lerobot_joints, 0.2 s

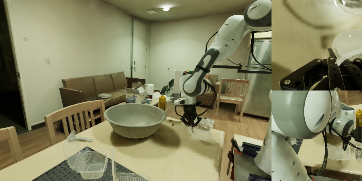R joints -28 12 11 -147 2 143 -105, 361 -99 32, -24 12 -96, -97 3 24, 3. Camera 229 747 463, 54 -81 -23, -83 -56 2
{"j1.pos": -27.6, "j2.pos": 11.9, "j3.pos": 10.5, "j4.pos": -147.0, "j5.pos": 1.9, "j6.pos": 143.4, "j7.pos": -105.1, "grip.pos": 3}

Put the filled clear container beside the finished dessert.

{"j1.pos": -33.7, "j2.pos": 15.1, "j3.pos": 13.5, "j4.pos": -144.0, "j5.pos": 14.8, "j6.pos": 138.4, "j7.pos": -119.7, "grip.pos": 0}
